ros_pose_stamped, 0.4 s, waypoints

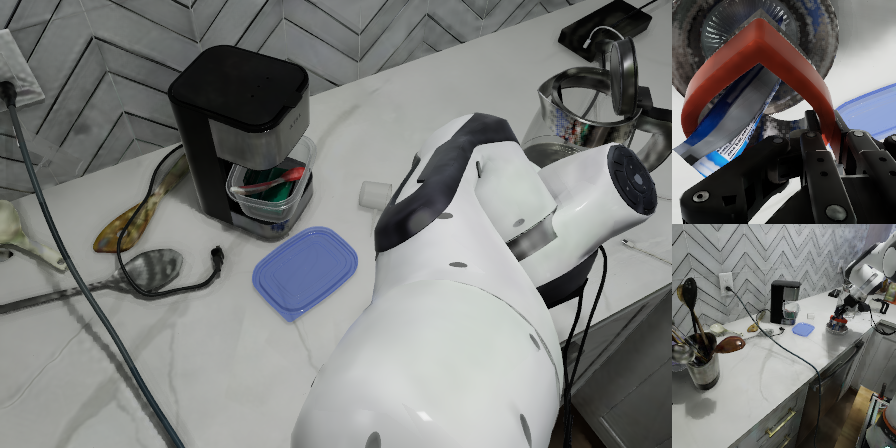R 430 -422 91, 45 16 -88, 12 96 23, 13. Camera 151 -74 779, 48 -33 -81, -57 -82 0
pose: {position: {x: 0.4301, y: -0.4218, z: 0.0913}, orientation: {x: 0.086, y: 0.965, z: 0.101, w: 0.225}}
gripper: {position: 0.0130}

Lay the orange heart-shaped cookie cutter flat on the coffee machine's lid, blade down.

pose: {position: {x: 0.4262, y: -0.4121, z: 0.1931}, orientation: {x: 0.089, y: 0.964, z: 0.114, w: 0.225}}
gripper: {position: 0.0000}
